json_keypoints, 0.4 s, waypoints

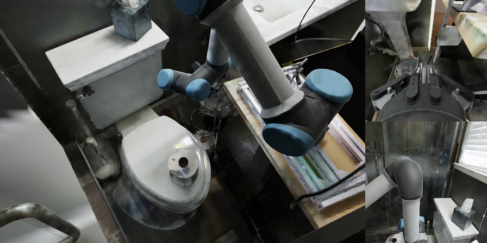R 394 -20 270, -17 -77 -62, -98 21 1, 24. Camera -82 593 1162, 41 -37 -84, -67 -74 0
{"arm": {"points": [414.9, 71.7, 343.6, 415.8, -25.1, 269.4, 372.9, -15.8, 269.7]}}

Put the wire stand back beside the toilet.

{"arm": {"points": [415.9, 72.2, 332.8, 435.9, -28.9, 258.9, 355.7, -11.5, 259.0]}}
